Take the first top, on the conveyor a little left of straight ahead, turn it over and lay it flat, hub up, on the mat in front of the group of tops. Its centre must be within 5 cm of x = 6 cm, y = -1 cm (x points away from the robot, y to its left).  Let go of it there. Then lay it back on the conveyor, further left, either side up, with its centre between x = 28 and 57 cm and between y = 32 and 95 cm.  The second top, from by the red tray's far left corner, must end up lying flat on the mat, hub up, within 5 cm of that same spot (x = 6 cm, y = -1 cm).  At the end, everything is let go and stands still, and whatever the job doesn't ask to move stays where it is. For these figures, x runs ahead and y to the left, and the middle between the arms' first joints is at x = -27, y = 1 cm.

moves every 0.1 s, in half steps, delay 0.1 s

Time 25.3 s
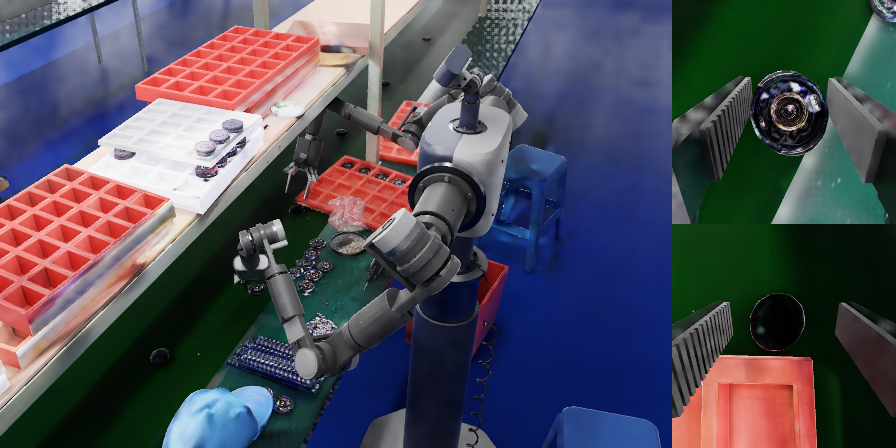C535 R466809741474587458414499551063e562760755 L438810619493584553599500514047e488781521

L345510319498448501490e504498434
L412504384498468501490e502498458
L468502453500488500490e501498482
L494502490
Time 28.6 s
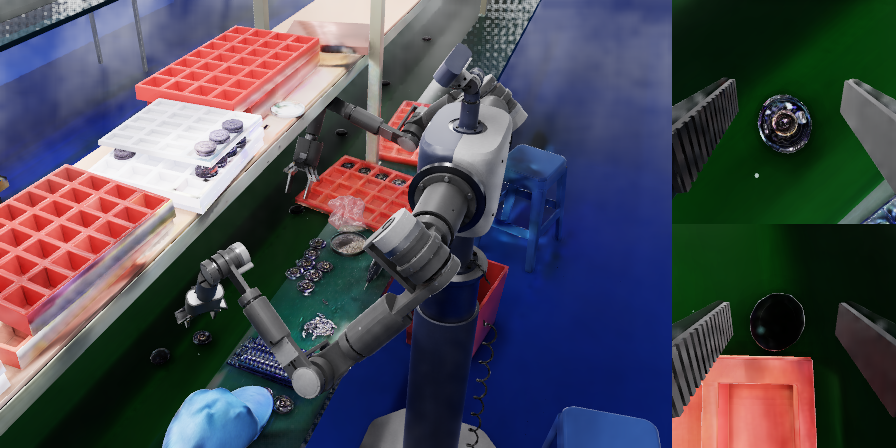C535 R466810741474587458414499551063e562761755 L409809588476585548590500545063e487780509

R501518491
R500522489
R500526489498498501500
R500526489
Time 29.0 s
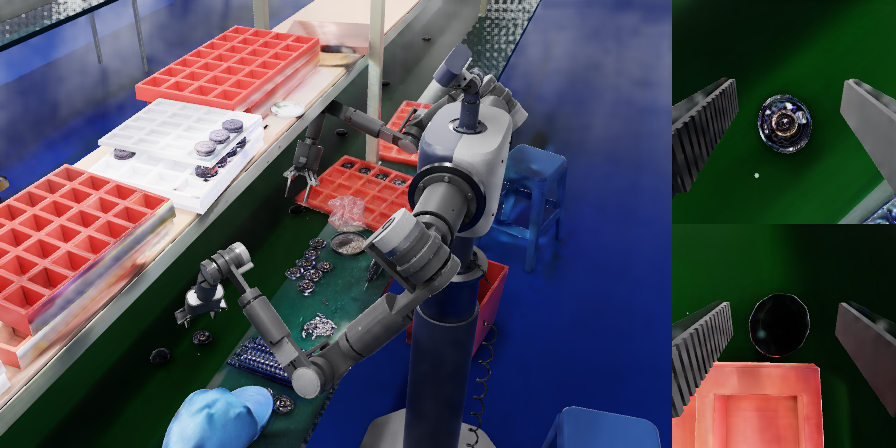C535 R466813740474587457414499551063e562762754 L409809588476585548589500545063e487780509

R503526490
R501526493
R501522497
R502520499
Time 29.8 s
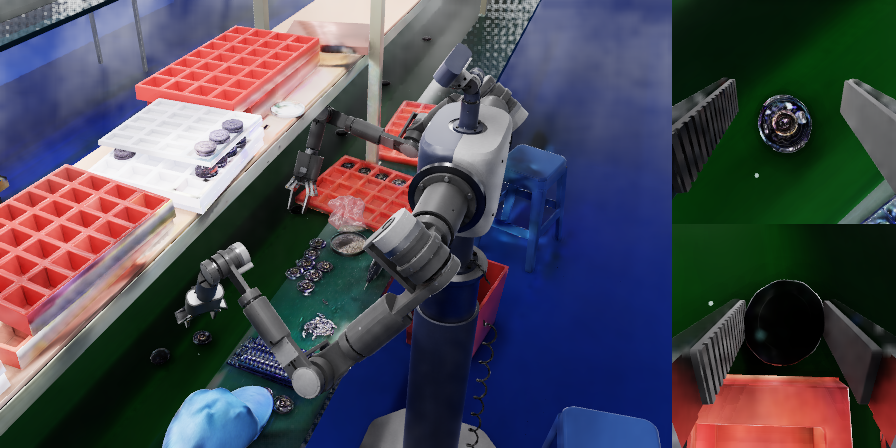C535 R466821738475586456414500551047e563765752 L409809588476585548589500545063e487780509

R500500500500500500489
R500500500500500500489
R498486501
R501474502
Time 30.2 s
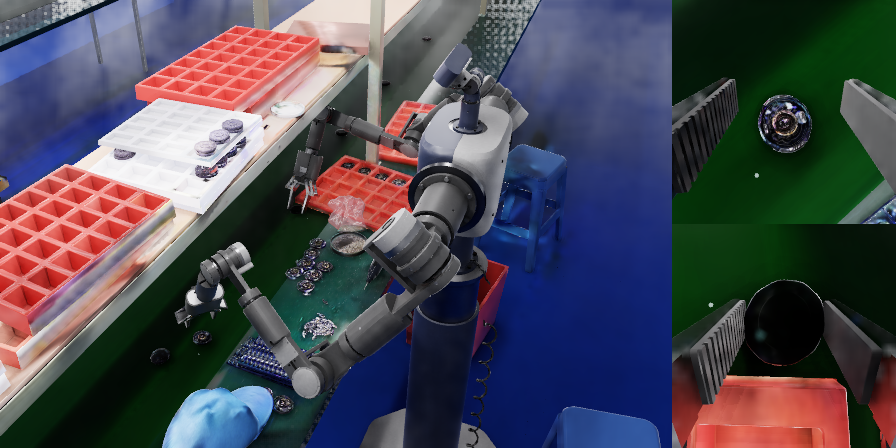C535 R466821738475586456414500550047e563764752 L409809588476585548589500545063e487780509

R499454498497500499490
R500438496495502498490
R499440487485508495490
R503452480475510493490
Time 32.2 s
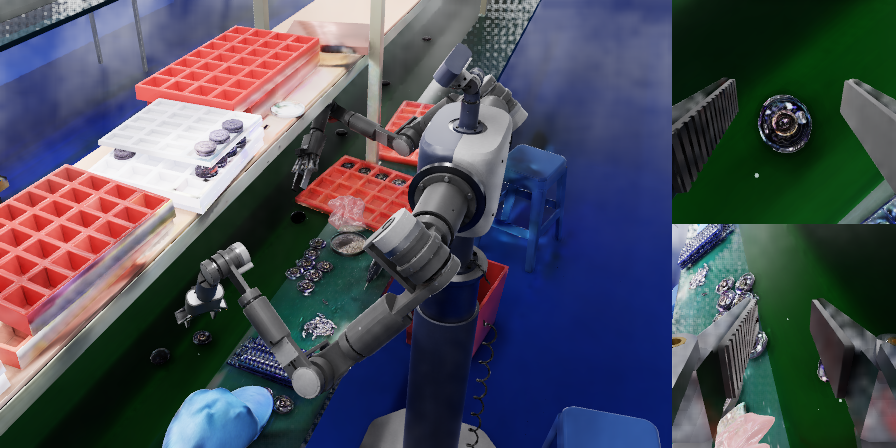C535 R470790723475553419433550554033e557762750 L409809588476585548589500545063e487780509

R500500500500500500531
R500500500500500500521
R500500500500500500505
hold
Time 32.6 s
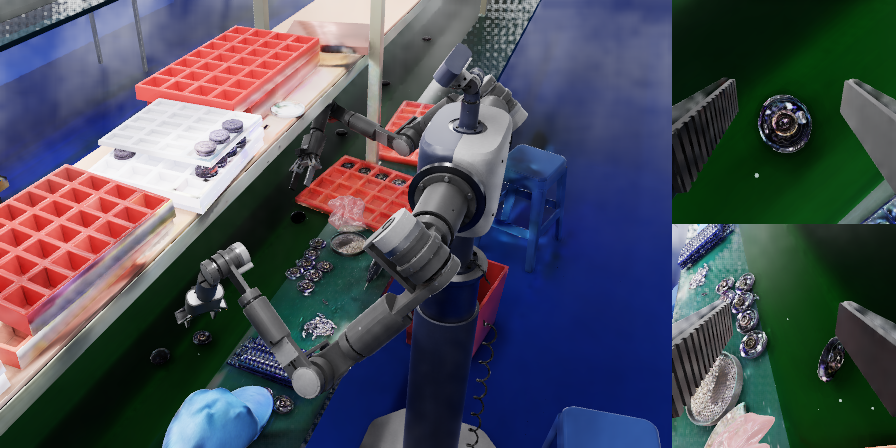C535 R470790723475553419433550554063e557762750 L409809588476585548589500545063e487780509

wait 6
R498502501499500498500e497498499
R493506505501506491500e492496497
R488508507502512484500e487496490
R482512509502518478500e480492487
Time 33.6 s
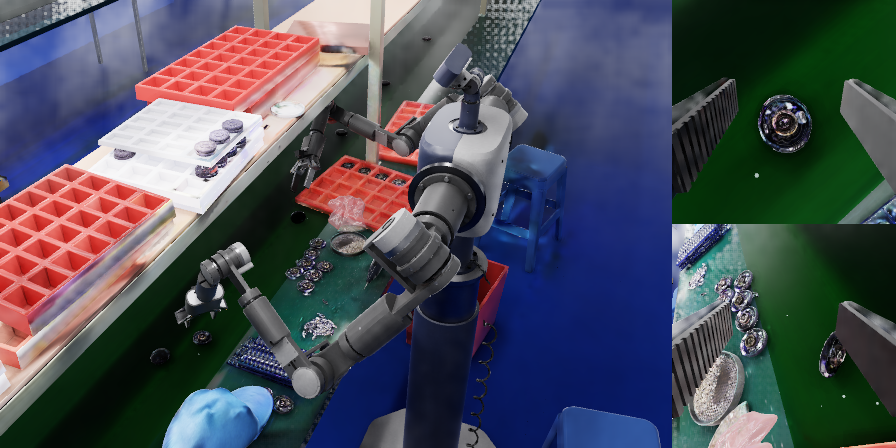C535 R470792723475554420437554556063e556762749 L409809588476585548589500545063e487780509

R477514512501522470500e474488483
R476518514498526464500e468484480
R476516514499532460500e467484477
R479520513499536455500e465484473
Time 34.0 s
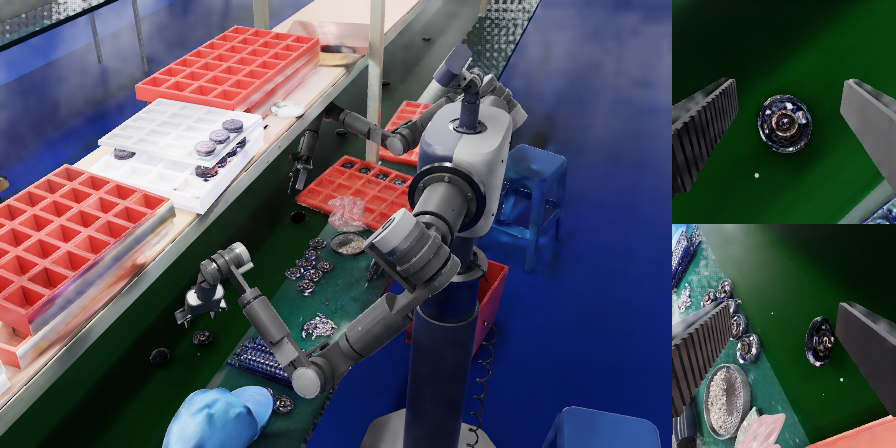C535 R465796727475562425465566566063e551759746 L409809588476585548589500545063e487780509

R480520510498538453500e462480470
R483518507498540451500e462476470
R488518503497540450500e461472468
R493518499498540447500e459470469
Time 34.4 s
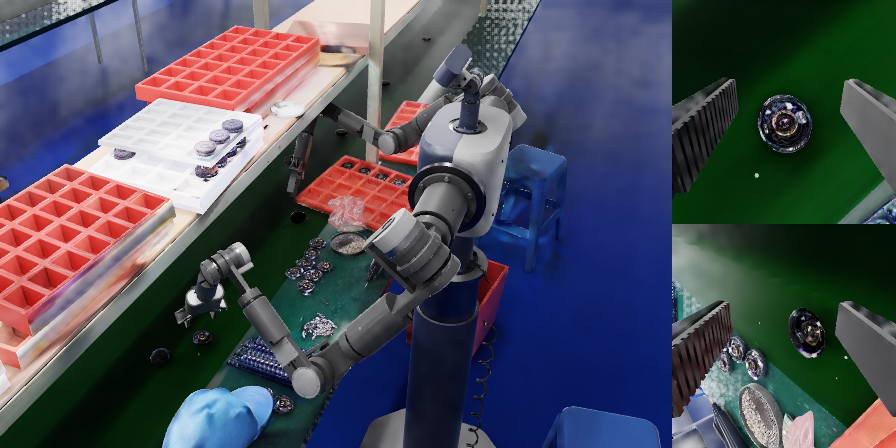C535 R463802730478570432514571569063e544756740 L409809588476585548589500545063e487780509

R497516493499540449500e463470467
R503514490498540451500e465472467
R509514485498538451500e468472468
R510510483499534455500e471470471
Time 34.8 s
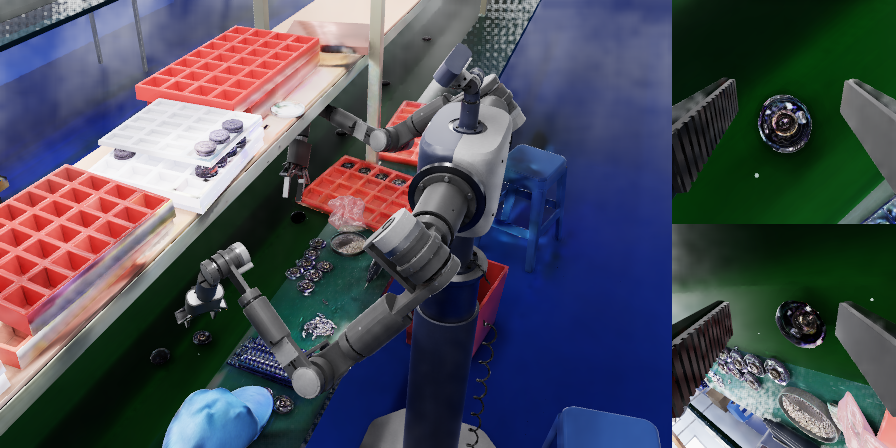C535 R464807730487577438561556557063e537750733 L409809588476585548589500545063e487780509

R511508480501530459500e474470474
R513506480502526462500e478474477
R514506481502522467500e481476480
R511502485501516476500e485480484
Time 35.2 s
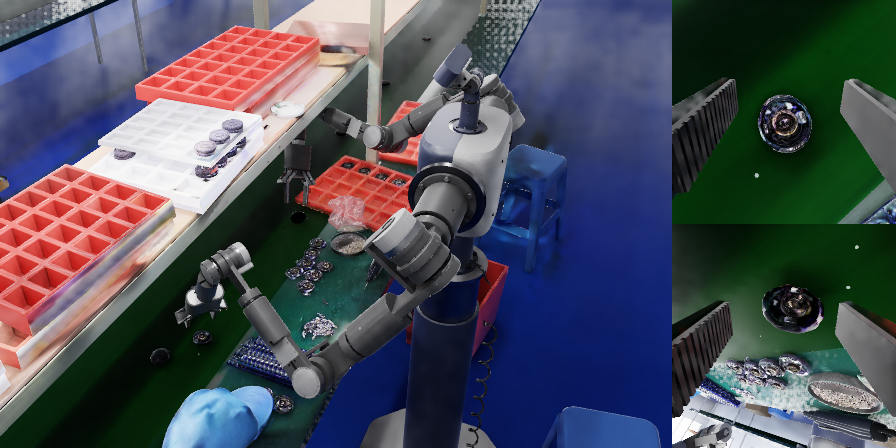C535 R467809728498581441586532540063e532745728 L409809588476585548589500545063e487780509

R507500486501512482500e488486487
R505500491500506489500e493492492
R502498495e497496497
hold
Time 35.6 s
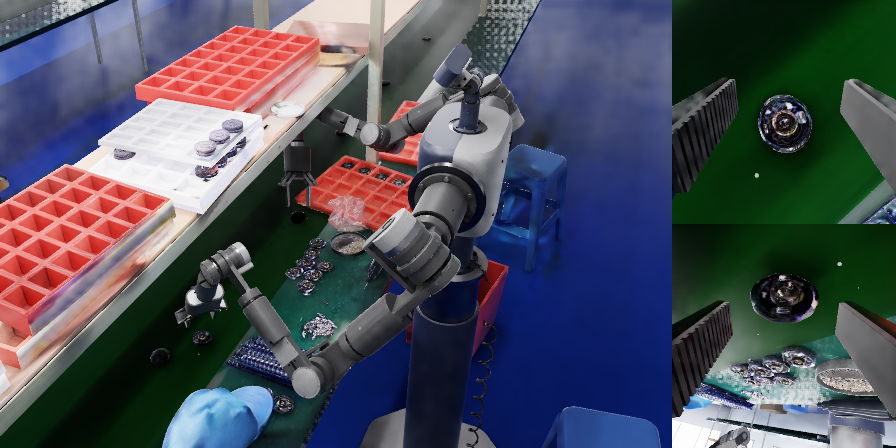C535 R469810726503581441592521533063e530742726 L409809588476585548589500545063e487780509

hold
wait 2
R499506498503502501500
R496514495
R497520493504502499500
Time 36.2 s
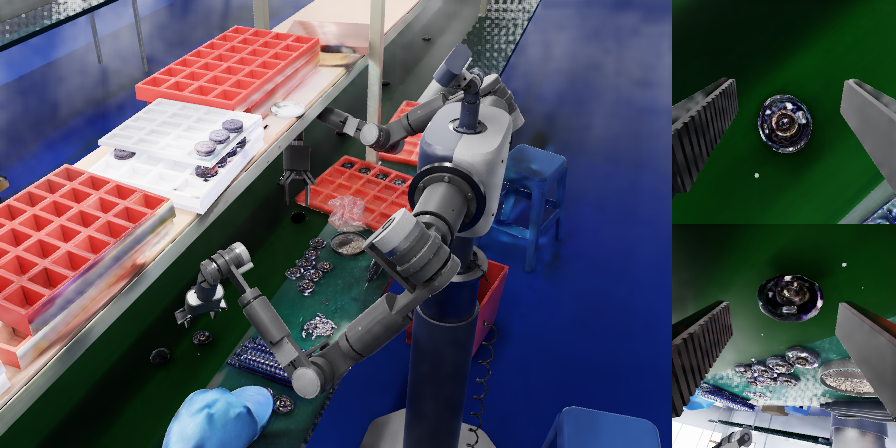C535 R468809726501581442592522533063e530743725 L409809588476585548589500545063e487780509

R499522492506502498500
R498520490
R501520491
R501522493
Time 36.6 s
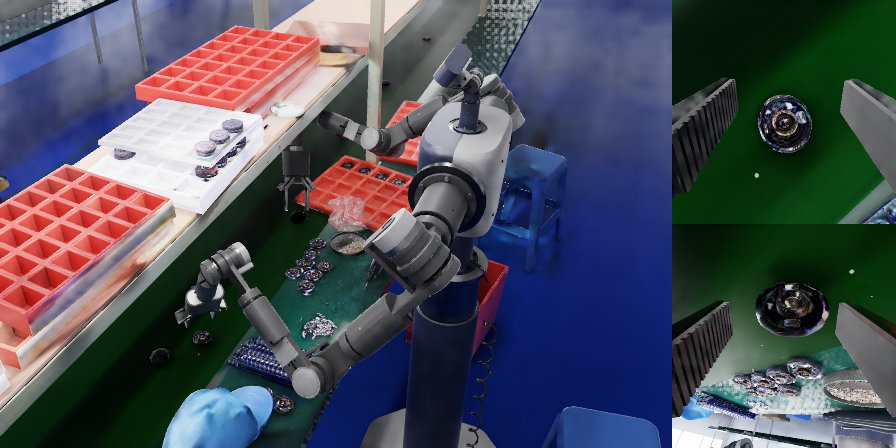C535 R467813724501583444593520532063e530745722 L409809588476585548589500545063e487780509

R501522493
R501518493
R501514493
R500508496500500500472
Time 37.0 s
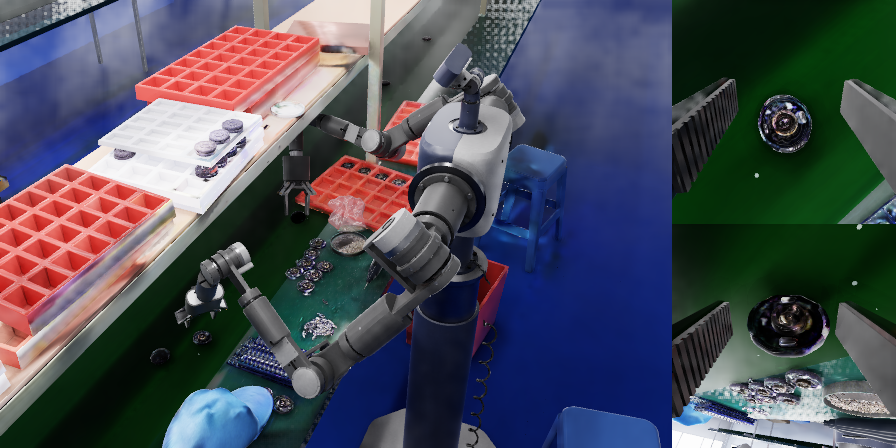C535 R468817723501583444593520532063e530746722 L409809588476585548589500545063e487780509

R501502497500500500472
R500500500500500500481
R500500500500500500486
R500500500500500500486
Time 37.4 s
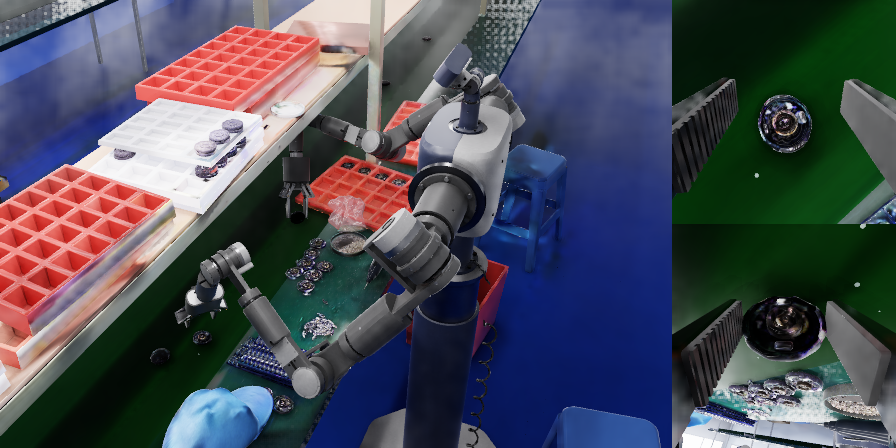C535 R468818723501583444593520532051e531747721 L409809588476585548589500545063e487780509

R500500500500500500486
R504486499
R507474497
R506466493
R508460493
R508464493
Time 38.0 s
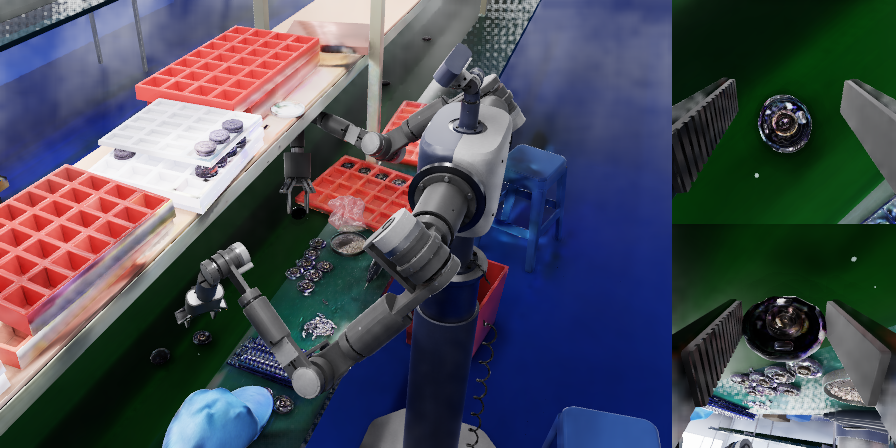C535 R469812722501583444593520532051e530747719 L409809588476585548589500545063e487780509

R505468496
R503484497e503504503
R499496498e505506507
R501502504
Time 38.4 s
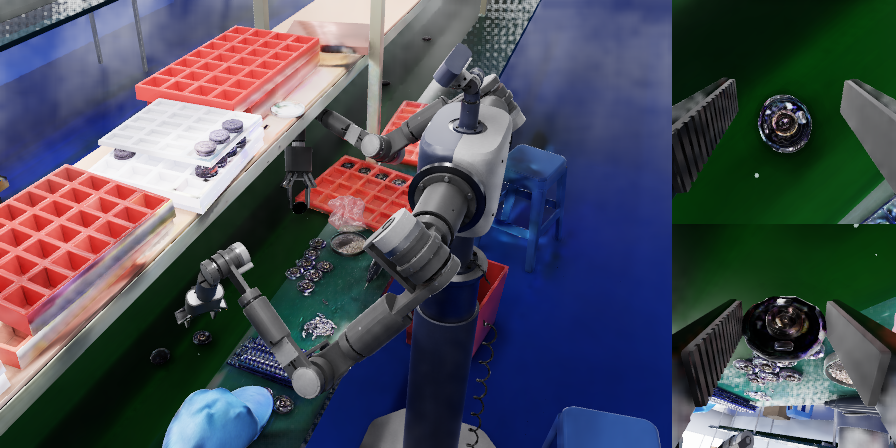C535 R470807720501583444593520532051e530748717 L409809588476585548589500545063e487780509

hold
hold
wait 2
R499500498500498500490e500500500
R497500499500494506490e503502501
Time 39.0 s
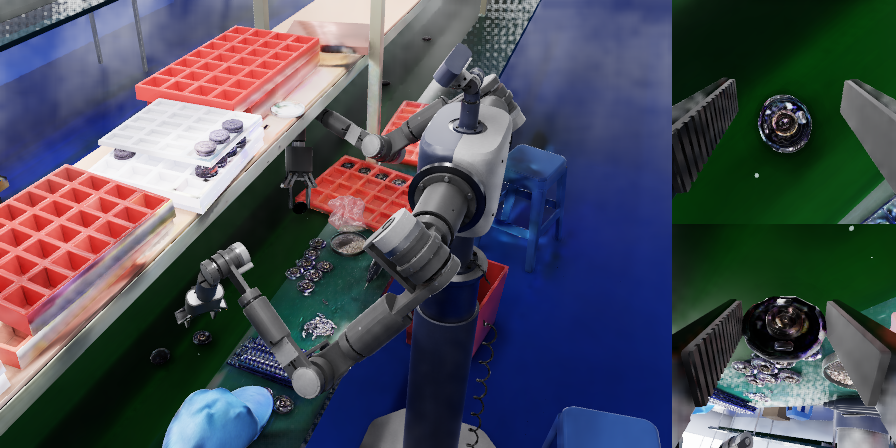C535 R470807720502583444593520532051e531748718 L409809588476585548589500545063e487780509

R492500497501488513490e504508500
R489500494502482516490e505508502
R485502491502474521490e508512503
R484502487503470525490e510514504
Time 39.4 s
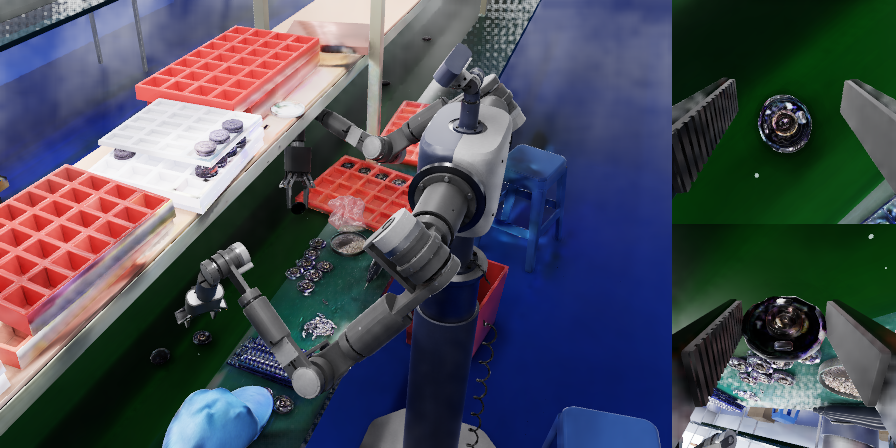C535 R468807719499583445586529542051e532750718 L409809588476585548589500545063e487780509

R483502485503466529490e512518504
R483504479505460533490e515520505
R484502472503454535490e517522504
R488504466504450537490e517524506
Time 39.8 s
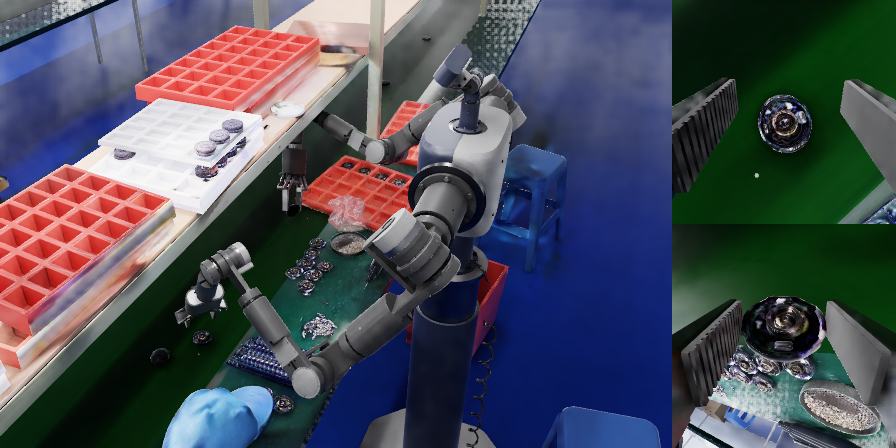C535 R464806715495584445561546565051e534753719 L409809588476585548589500545063e487780509

R492504458503448540490e521526504
R495506450503444540490e522528506
R501508444501440540490e523526508
R509508436499438541490e525526509
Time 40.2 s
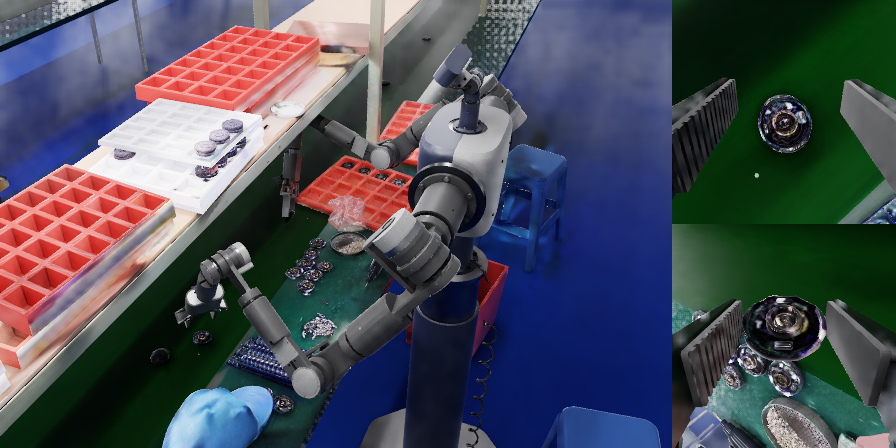C535 R461806705492582444512557581051e538759720 L409809588476585548589500545063e487780509

R517508430499438539490e527528508
R526510425497436540490e527528508
R534510417495436541490e529528508
R544510416492436540490e532530509
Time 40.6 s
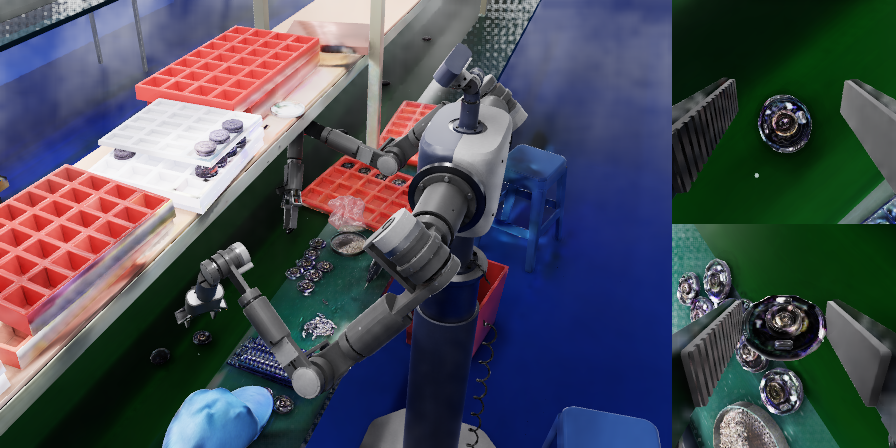C535 R464807689494578438455553571051e544764722 L409809588476585548589500545063e487780509

R552510416490438539490e532526509
R558510418486442536490e530526510
R565508420486444534490e530522510
R570508422483446533490e530522510
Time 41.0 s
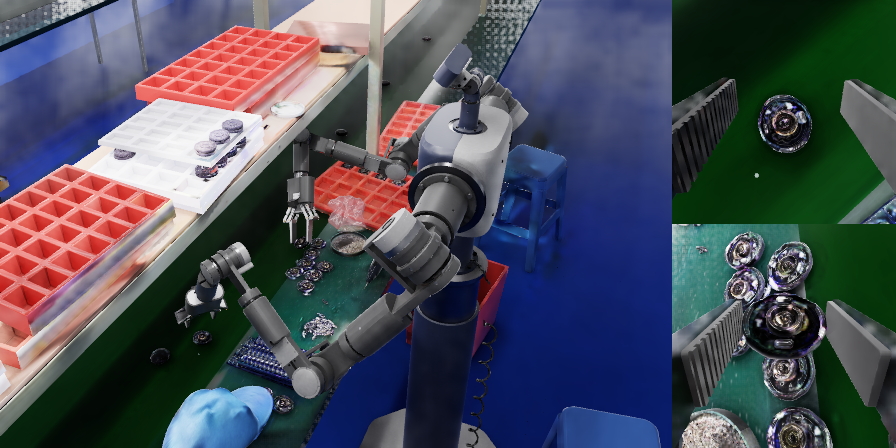C535 R475807670502571430415538536051e550770723 L409809588476585548589500545063e487780509

R570506428482450529490e527518508
R573504436483454526490e525516509
R570502444484460524490e525516507
R566502450482466520490e522514506
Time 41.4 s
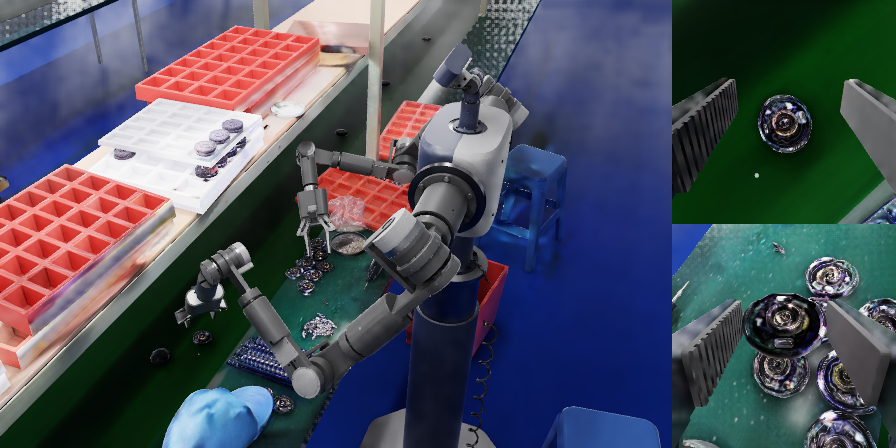C535 R490807655514563423402518497051e555774725 L409809588476585548589500545063e487780509

R560500456483470518490e520512507
R553500466486474514490e516508507
R543500474487480510490e512506504
R531500481490486506490e510506503
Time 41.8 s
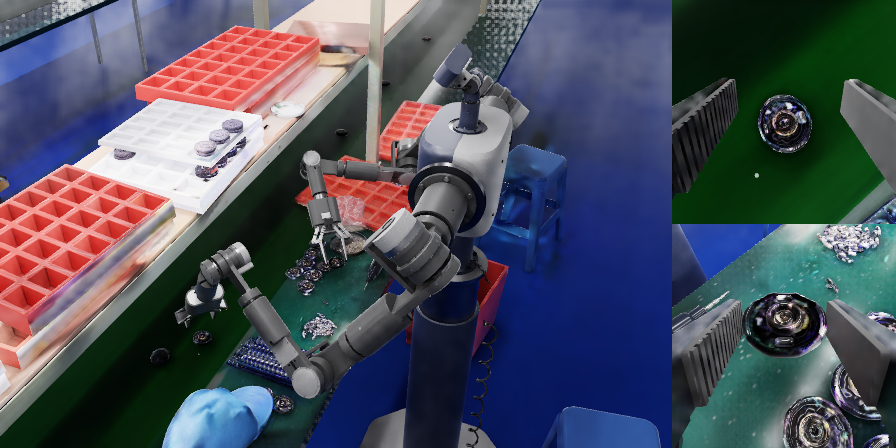C535 R501807646523556420403504474051e559776726 L409809588476585548589500545063e487780509

R518500491495492504490e505502502
R506500498e503500503
hold
hold
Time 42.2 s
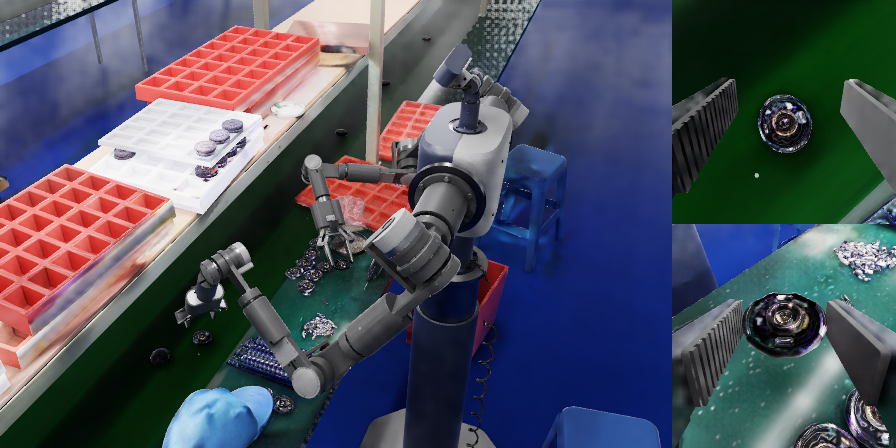C535 R505807644526553420405500469051e560777727 L409809588476585548589500545063e487780509

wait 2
R500512500
R500524500
R500526500
R502526499
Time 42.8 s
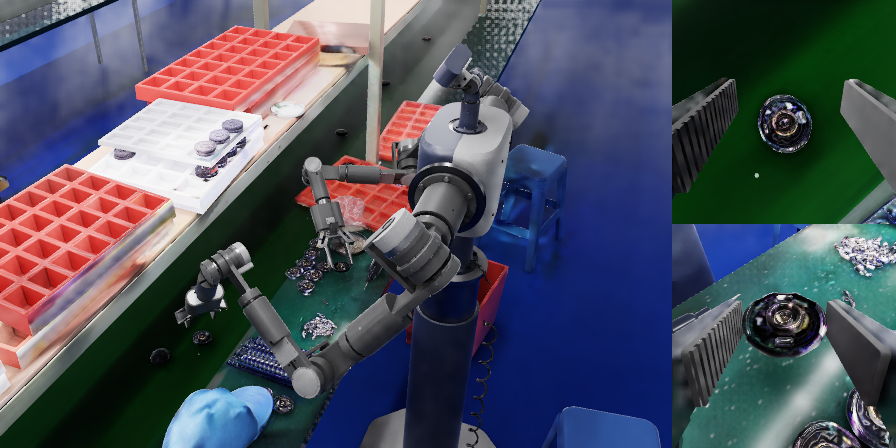C535 R504809644526553419405500469051e560777726 L409809588476585548589500545063e487780509

R502528499
R502528499
R502522499
R502522499
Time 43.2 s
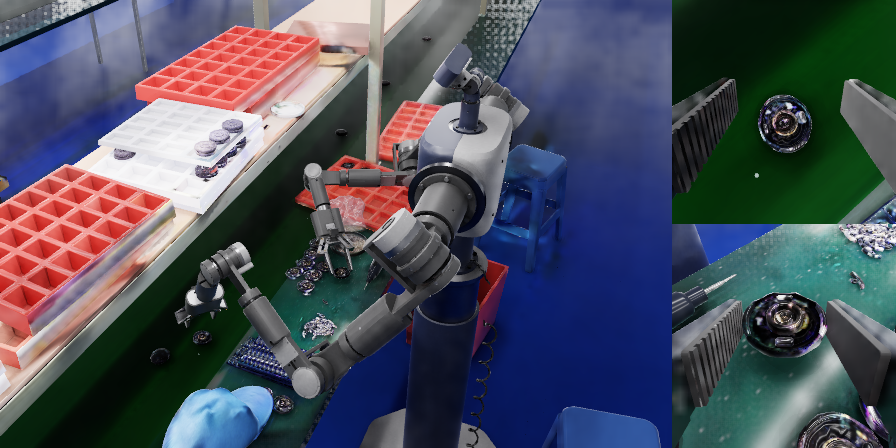C535 R504815644526553419405500469051e561778726 L409809588476585548589500545063e487780509

R500524500
R500520500
R502518499
R499510498500500500515
